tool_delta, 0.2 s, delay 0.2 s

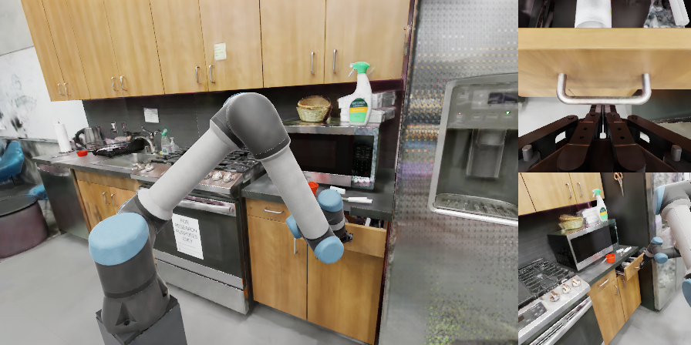R 278 587 866, 24 86 45, 88 -1 -47, 1. Camera 483, -2 31 95, 100 6 0

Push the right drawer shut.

R524500514501504500499
